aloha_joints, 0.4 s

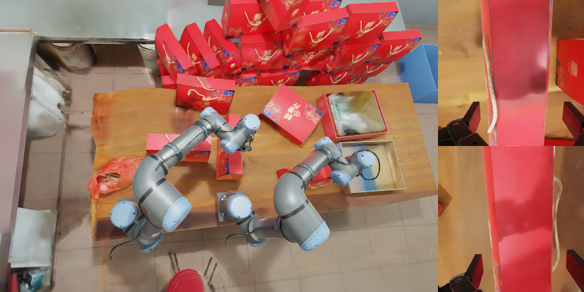R joints -149 -102 -103 -66 90 23, 165 -805 292, 0 0 -100, -99 -13 0, 88. L joints -137 -115 -83 -72 90 137, 347 -297 300, 1 0 -100, 9 100 0, 88. Camera 13 -13 1515, 24 -15 -96, -6 -99 13
[-2.399, -2.012, -1.444, -1.256, 1.574, 2.387, 1.00, -2.603, -1.772, -1.792, -1.149, 1.575, 0.399, 1.00]

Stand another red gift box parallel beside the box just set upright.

[-2.400, -2.021, -1.459, -1.234, 1.573, 2.386, 1.00, -2.603, -1.772, -1.792, -1.149, 1.575, 0.399, 1.00]
